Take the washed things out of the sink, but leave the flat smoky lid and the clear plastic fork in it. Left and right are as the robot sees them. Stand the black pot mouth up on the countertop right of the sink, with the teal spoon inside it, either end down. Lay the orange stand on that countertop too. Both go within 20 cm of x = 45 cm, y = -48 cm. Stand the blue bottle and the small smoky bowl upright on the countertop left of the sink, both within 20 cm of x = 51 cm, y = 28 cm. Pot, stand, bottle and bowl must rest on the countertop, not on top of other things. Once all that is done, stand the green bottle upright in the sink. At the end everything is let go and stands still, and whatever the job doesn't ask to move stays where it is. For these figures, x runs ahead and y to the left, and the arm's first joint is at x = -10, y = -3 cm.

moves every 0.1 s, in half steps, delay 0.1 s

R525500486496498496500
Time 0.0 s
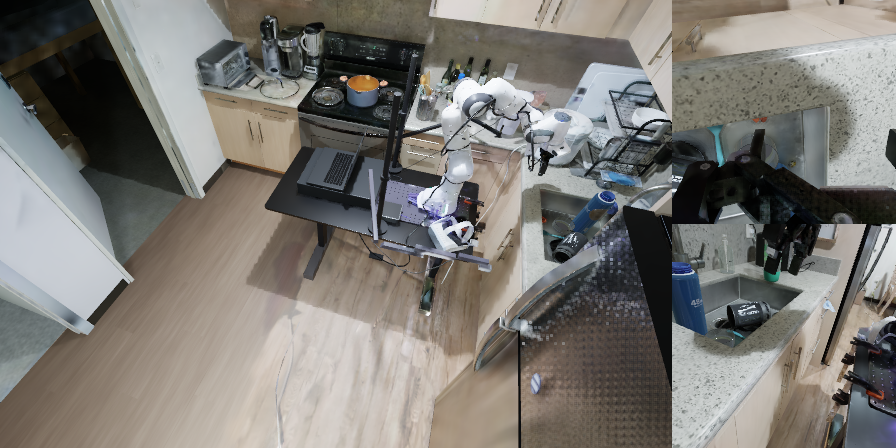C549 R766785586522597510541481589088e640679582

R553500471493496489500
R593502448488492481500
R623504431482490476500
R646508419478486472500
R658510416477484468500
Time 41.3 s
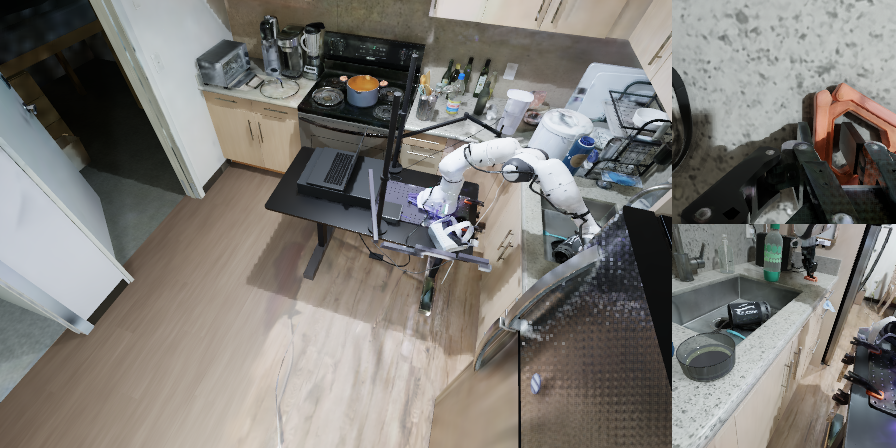C549 R737824416473595485451500587028e693720521

R528390521
R532374541490500499508
R531370557482498498508
R526370591468498497507
R517372618458498498500
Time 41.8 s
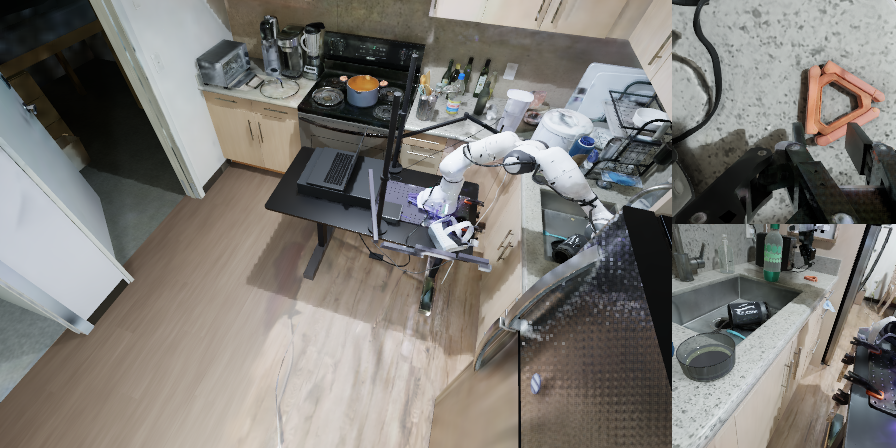C549 R744806420474595481450504586036e693711528

R519380640450496497500
R522388659448494495500
R533420670452494494500
R544446675455494492500
R559486670463494493500
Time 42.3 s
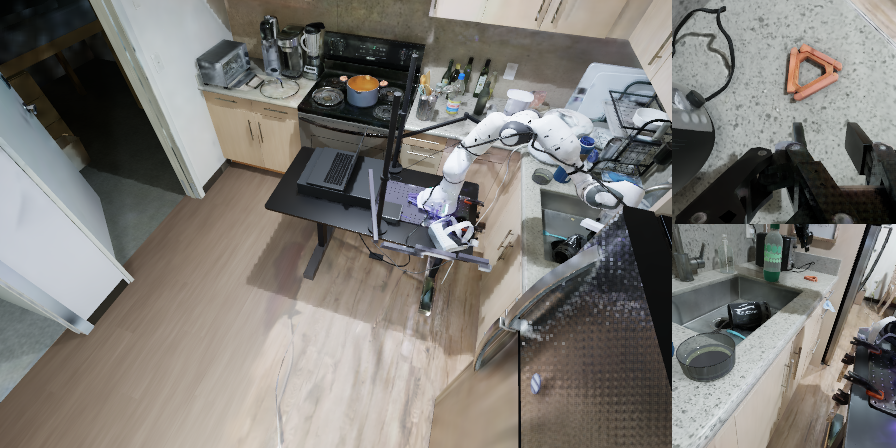C549 R753785443474585454448527581036e686692549

R572514661467494491500
R581542648473494491500
R584556636476496494500
R587564626480498496500
R592568619480498496500
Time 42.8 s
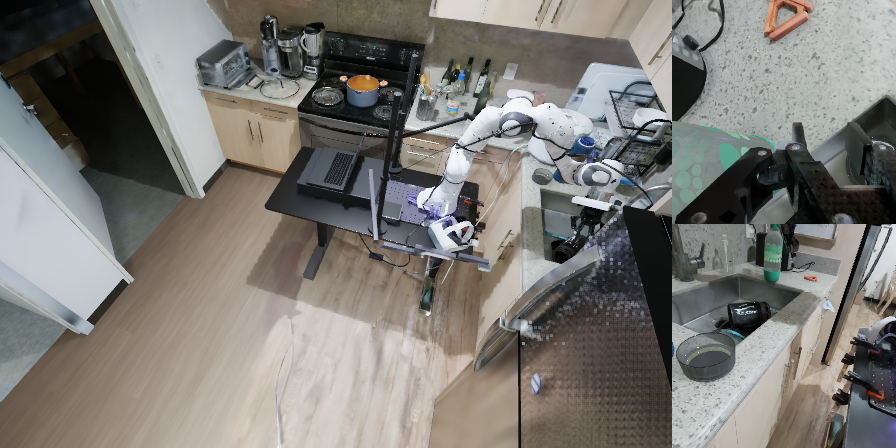C549 R769791477478577440446542573036e687689561

R598572615480498498500
R604574614480498498500
R612574611480498498500
R619574607480500496500
R626580598480500496500
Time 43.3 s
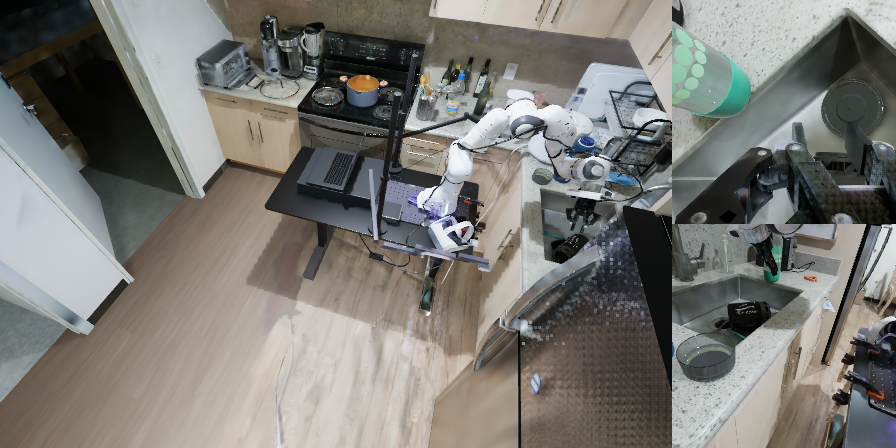C549 R784804499479573435446546570036e698695565

R632584590482500496500
R642592575482498496500
R649598562482500496500
R655606542484500497500
R660610529486502495500
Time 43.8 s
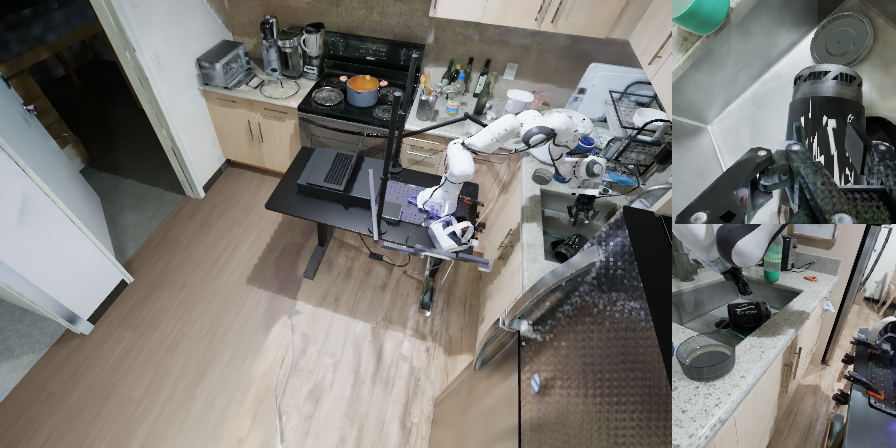C549 R804820518480568430444551566036e716712571

R648602512488502495500
R633592500492502495500
R595562495494502497500
R563534494
R539512495
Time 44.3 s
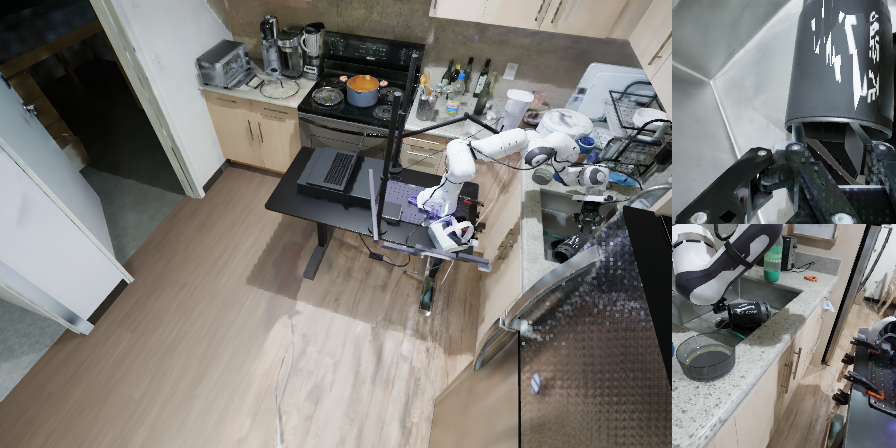C549 R824837520480564426445555562036e730739574

R526498496
R518492498
R514494499
R508498501
hold
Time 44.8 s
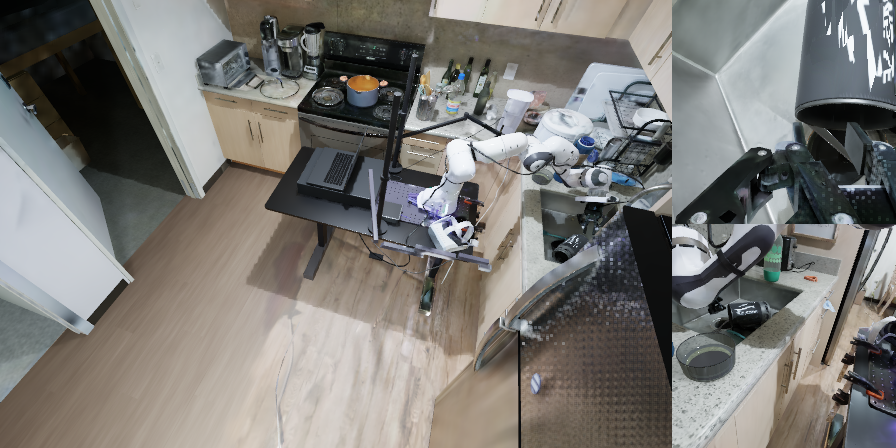C549 R828837520480564425445556562036e731746574

hold
hold
hold
hold
hold
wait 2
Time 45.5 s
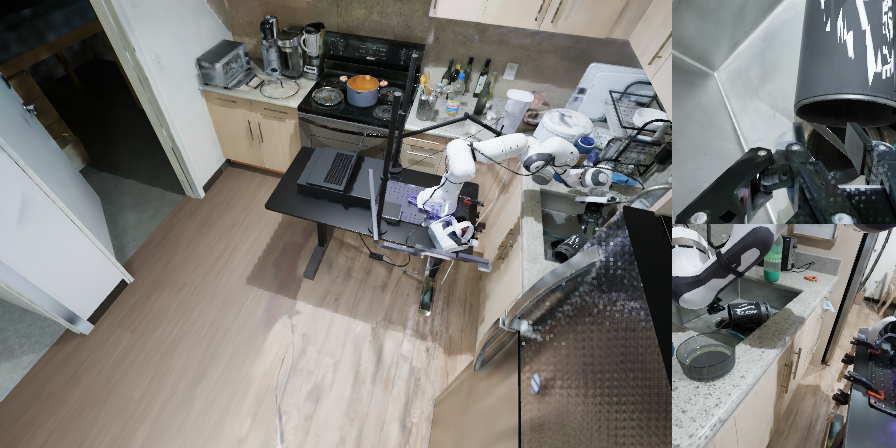C549 R828838520480564426446556563036e731747574

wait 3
R497502484495506493500
R497508470489510489500
R495518449483516484500
R494526433480516482500
R496536429481512484500
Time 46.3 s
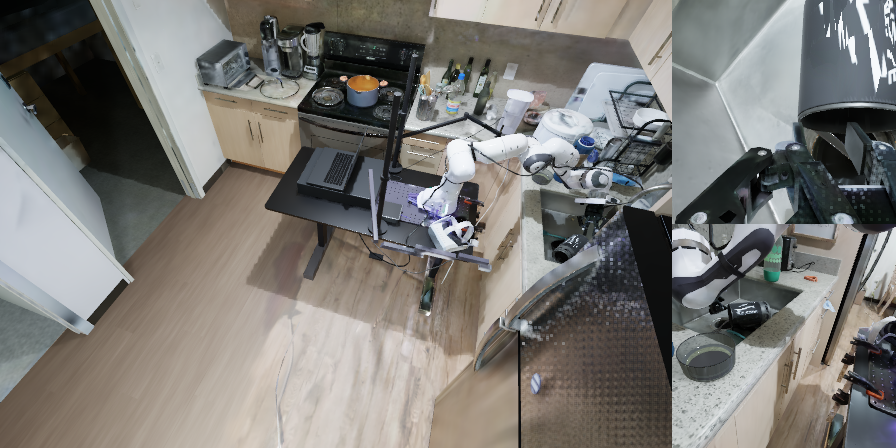C549 R826839515478562425453561564036e732748572

R500542432485506489500
R507538444491500491500
R512530455493496493500
R517518471493496493500
R520510482495496493500
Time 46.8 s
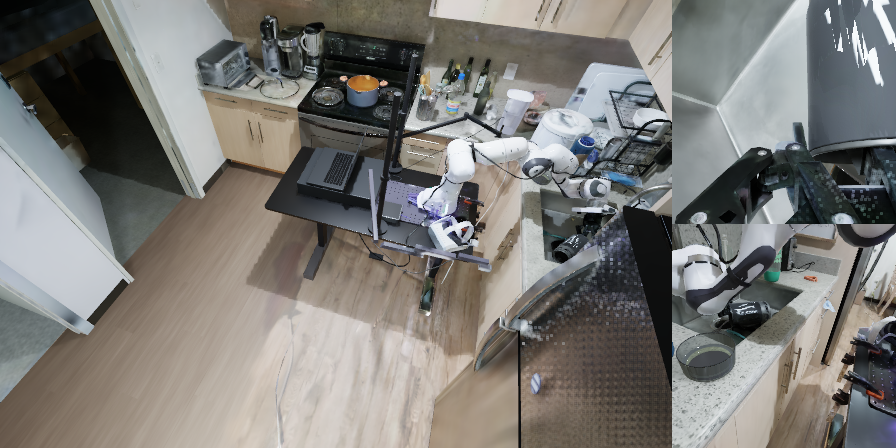C549 R823845506476560424457564564036e732752570

R521504490495496493500
R521504492495496493500
R521504492495496493464
R519506492495496493464
R517506492494496495467
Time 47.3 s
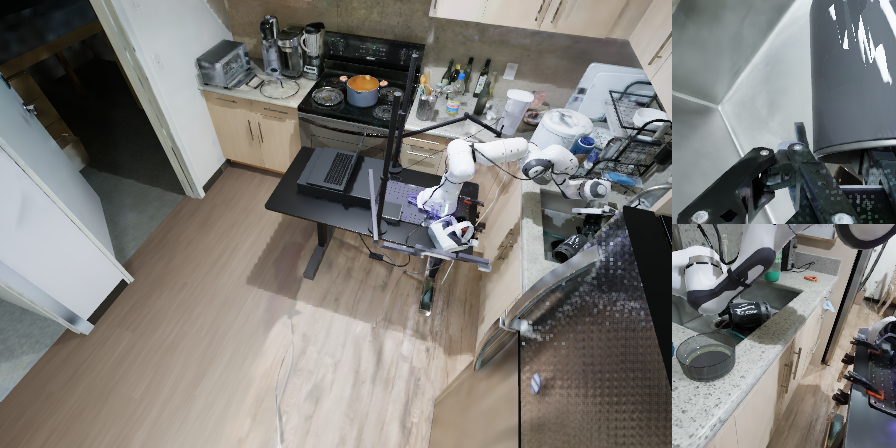C549 R824845506477560423458565563028e732753570

R511504493496496498477
R506502499496498498486
R504500500498498500490
R502500502500500500490
R500500500500500500490
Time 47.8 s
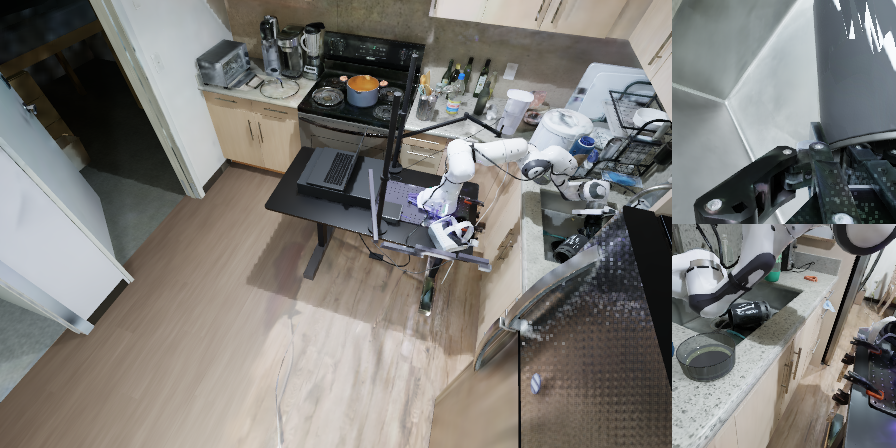C549 R826846505479558421458567561009e732755570

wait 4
R500480500
R502458498
R504420498
R504386498
R500376498
